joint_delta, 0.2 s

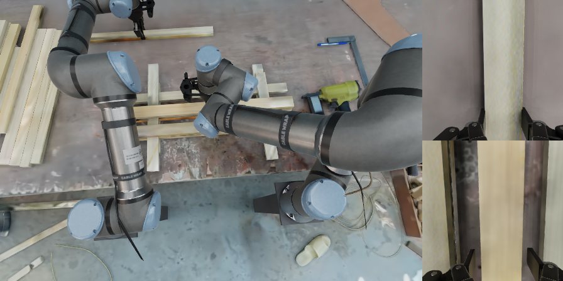R joints -37 -102 -117 -51 90 -37, 405 -41 69, 0 0 -100, 100 0 0, 67. L joints -87 -151 -41 -77 90 93, 860 262 19, 0 0 -100, -100 1 0, 46. Camera -3 -24 895, 30 -1 -95, -8 -100 -1

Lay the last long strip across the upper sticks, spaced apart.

R490563503434500489502 L482547475479500483460
